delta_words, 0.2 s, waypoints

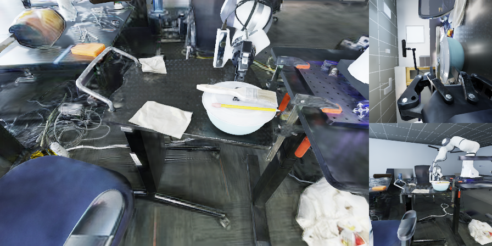R 167 275 474, -25 0 -97, 0 100 0, 54. Camera 360, 0 70 71, 100 0 0

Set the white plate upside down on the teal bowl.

R right 8 up 3 away 32 tipaway 0 open 1
